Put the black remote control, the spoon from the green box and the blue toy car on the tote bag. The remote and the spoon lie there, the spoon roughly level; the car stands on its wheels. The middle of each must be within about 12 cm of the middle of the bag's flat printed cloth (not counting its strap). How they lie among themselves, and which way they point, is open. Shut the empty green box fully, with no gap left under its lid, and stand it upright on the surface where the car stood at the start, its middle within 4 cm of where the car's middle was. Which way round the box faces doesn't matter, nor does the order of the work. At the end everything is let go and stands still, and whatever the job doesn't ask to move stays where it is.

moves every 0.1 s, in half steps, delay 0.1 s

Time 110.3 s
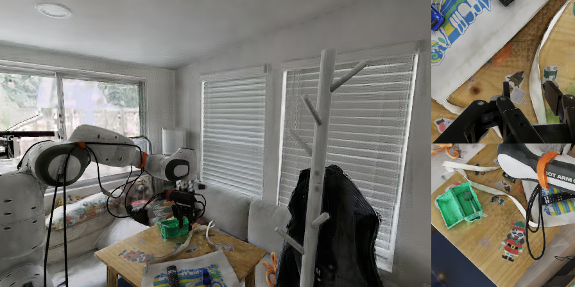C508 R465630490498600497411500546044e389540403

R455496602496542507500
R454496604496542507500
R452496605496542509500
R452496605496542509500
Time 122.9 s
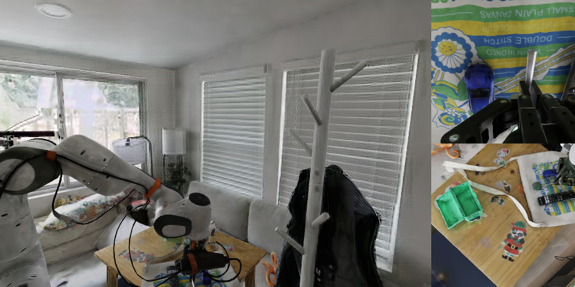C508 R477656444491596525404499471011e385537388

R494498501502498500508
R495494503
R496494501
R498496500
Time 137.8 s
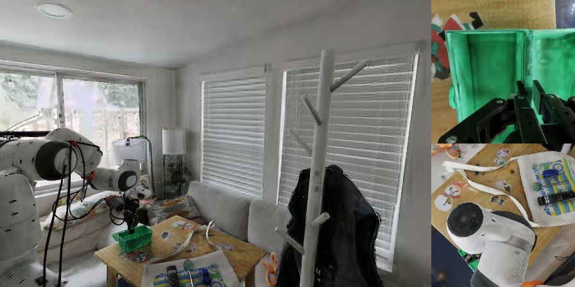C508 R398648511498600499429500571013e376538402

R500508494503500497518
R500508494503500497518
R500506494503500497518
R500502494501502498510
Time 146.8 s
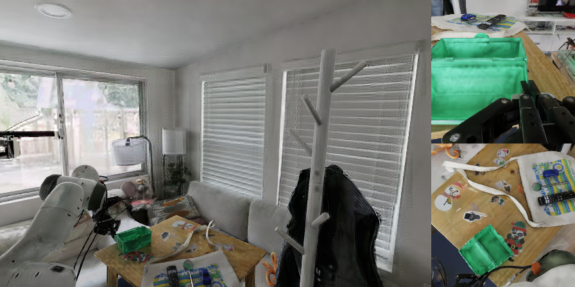C508 R381650505568525431429500429005e366580458

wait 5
R500490502506500507495
R499482504514500513495
R495472505525500525495
R496464507533500533495
R497460503538500536495
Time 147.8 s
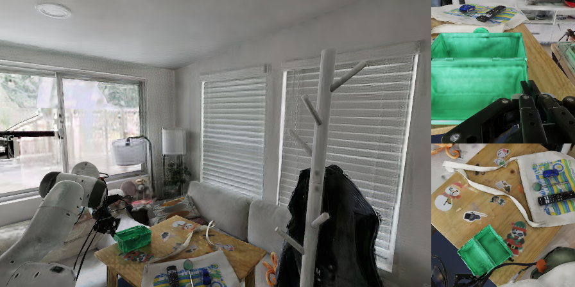C508 R379649506566535433429499430004e368576456

R502460500538500538495
R504462493540498535495
R508464490537498534495
R509466485537496534495
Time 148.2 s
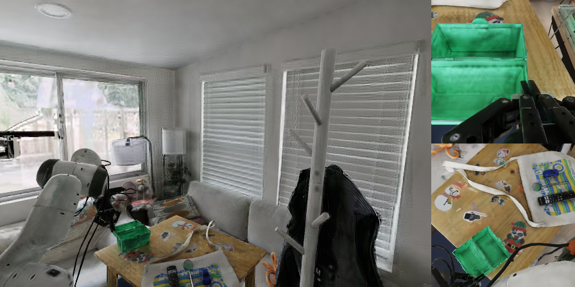C508 R378645509554561442428499431004e374562445

R513466484537496534495
R516466482537494534495
R517466479537494532495
R519466477537492532495
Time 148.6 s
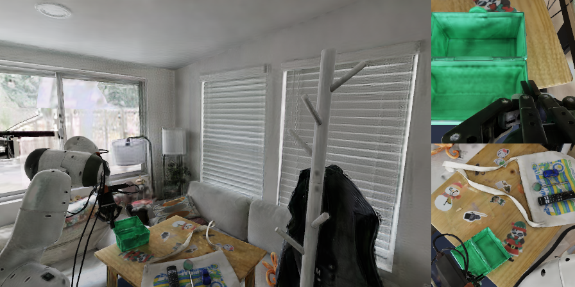C508 R377642509539581456427499432004e377549430

R520468474537492532495
R520470474537492532495
R522470474537492532495
R524472473537492532495
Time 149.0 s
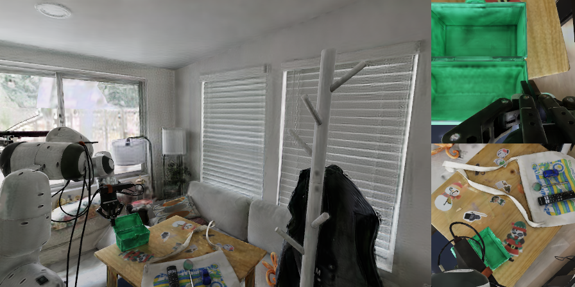C508 R378638508520595476427498432004e374540410

R524474471539490533495
R524476471539490533495
R524478471541490531495
R522480472541492531495
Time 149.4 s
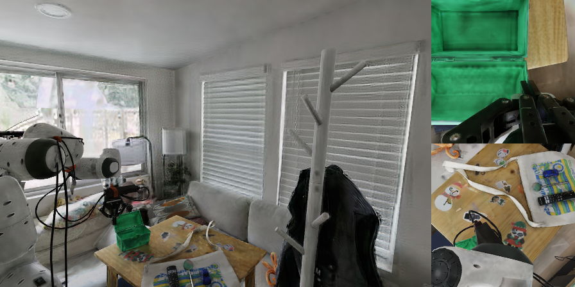C508 R380636507502600494427498432004e369537396

R520482472541490531495
R518484473539490532495
R512484474539490532495
R508486475539490533495
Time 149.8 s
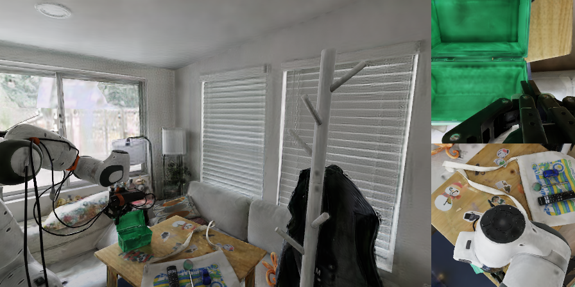C508 R384634504484598514426498433004e365537383

R505488478541488533495
R505492478541488533495
R503494479541488533495
R501494481541488533495
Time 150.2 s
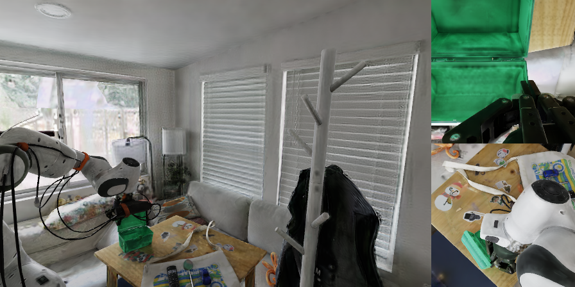C508 R387633501466588534426497433004e365538374

R500496484543488533495
R499496488543490533495
R499498488543490531495
R498498490543488531495
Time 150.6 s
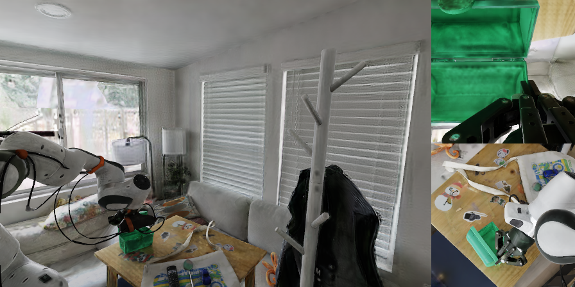C508 R389633499452571551426497433005e369539370

R493498489543488533495
R490496494532486523495
R491498498532488523495
R490500502532486523495
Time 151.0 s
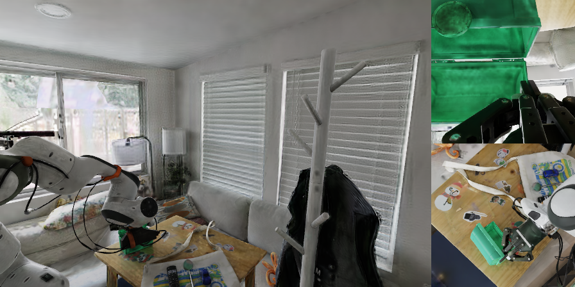C508 R391634496442552563425498433004e373539369

R489500505530486519495
R495502505532488521495
R498504507535488524495
R498502507530488519495
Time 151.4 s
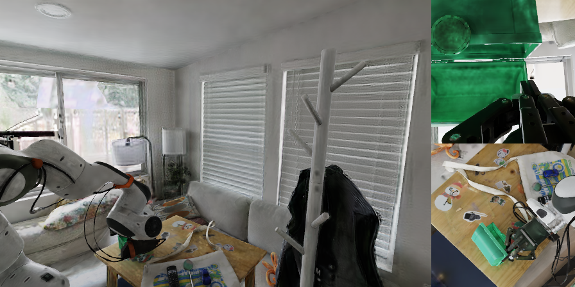C508 R391635495437536568426497433004e377538372

R498504509521490511495
R497500511513490503495
R493496514508490498495
R493494514507490496495
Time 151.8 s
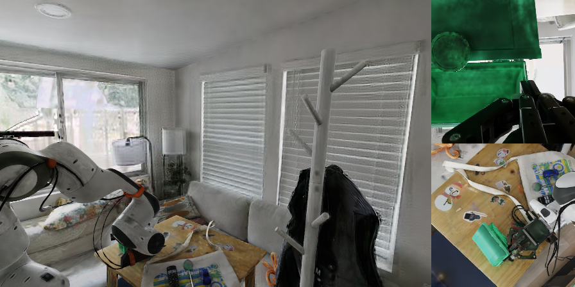C508 R391636494434525571426497433004e380537378

R493494514507490496495
R495494512505490497495
R498496509504492499495
R501498504
